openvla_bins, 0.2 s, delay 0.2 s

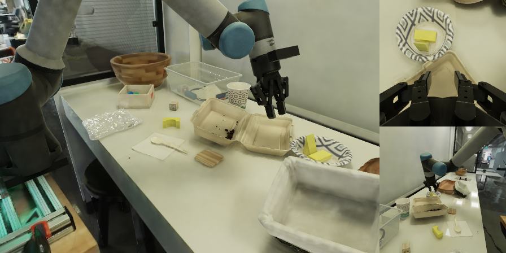R 244 -46 724, 26 96 11, -82 28 -50, 37. Camera 417, -3 -89 -45

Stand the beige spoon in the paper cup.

70 125 135 127 115 121 111
